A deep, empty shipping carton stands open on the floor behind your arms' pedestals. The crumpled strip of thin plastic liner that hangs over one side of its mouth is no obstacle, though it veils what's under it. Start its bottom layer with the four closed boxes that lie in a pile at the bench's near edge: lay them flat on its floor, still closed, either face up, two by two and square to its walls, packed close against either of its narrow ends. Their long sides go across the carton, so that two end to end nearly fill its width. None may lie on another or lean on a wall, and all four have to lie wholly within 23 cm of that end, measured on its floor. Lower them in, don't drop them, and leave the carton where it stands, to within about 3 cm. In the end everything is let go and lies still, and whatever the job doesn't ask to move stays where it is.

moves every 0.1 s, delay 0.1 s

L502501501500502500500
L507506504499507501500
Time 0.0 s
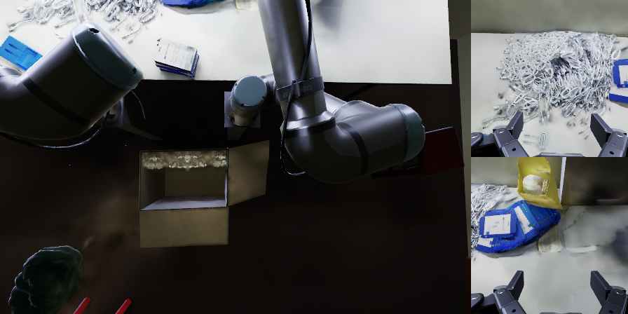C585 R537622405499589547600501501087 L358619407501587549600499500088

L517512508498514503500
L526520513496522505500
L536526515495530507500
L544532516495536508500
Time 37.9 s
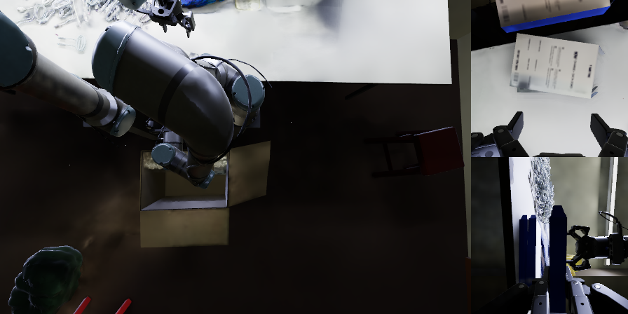C585 R451703328498500600500400500020 L456701381498599487402500519087

R500499497
R500500497
R500500497
R500500496
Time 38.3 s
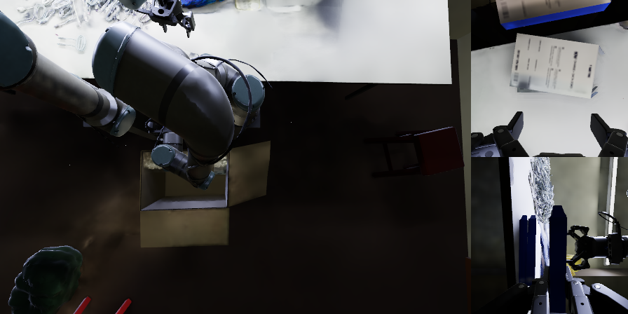C585 R451703327498500600500400500020 L456701381498599487402500519087

R500499497
R500499496
R500499497
R500499496
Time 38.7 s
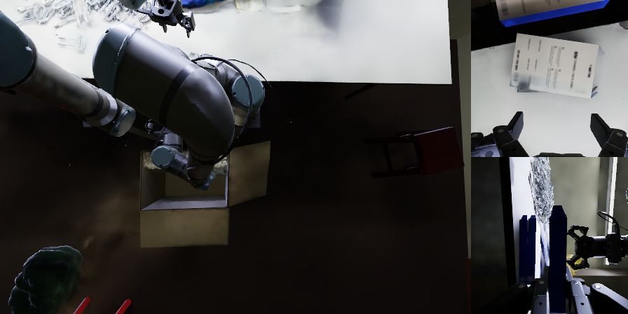C585 R451702326498500600500400500020 L456701381498599487402500519087

R500500498
hold
hold
hold
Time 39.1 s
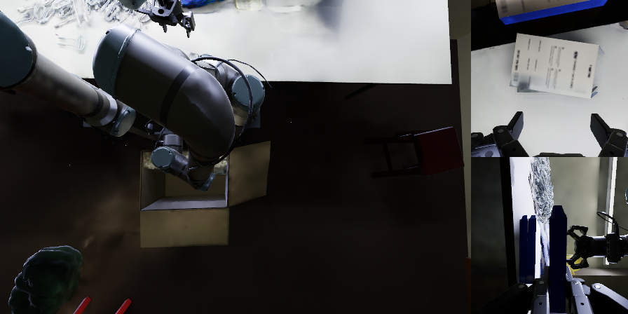C585 R451702325498500600500400500020 L456701381498599487402500519087

R501501499499501501490
R504505498498503505490
R510512495497507510490
R515519492496512516490
R520525489496516520490
R523530485496520524490
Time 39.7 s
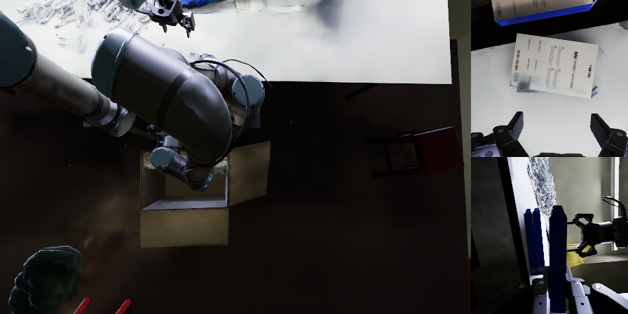C585 R455707323508504600515401503020 L456701381498599487402500519087

R525535479496523527490
R525539473497526529490
R524542467498528530490
R523545462500531530490
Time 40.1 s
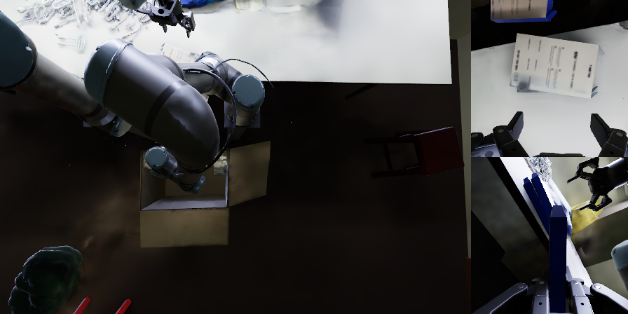C585 R464720315533517593548412499020 L456701381498599487402500519087

R520546456501533529490
R516545452503535527490
R511543449504535524490
R507540448505535521490
